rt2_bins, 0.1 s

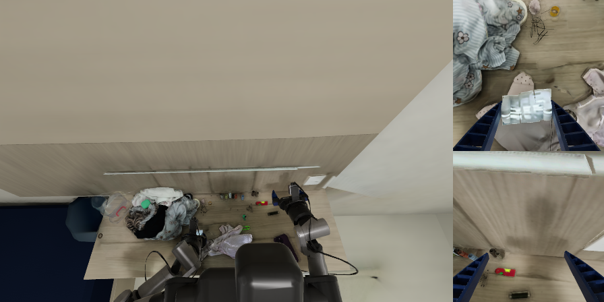R 440 -220 252, 80 11 -59, 13 -99 -1, 102. L 272 233 86, 48 -1 -88, -1 -100 0, 62. Camera 47 58 1360, 50 0 -87, -2 -100 -2

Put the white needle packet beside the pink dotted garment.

0 128 128 128 128 128 128 0 110 143 126 129 128 135 114
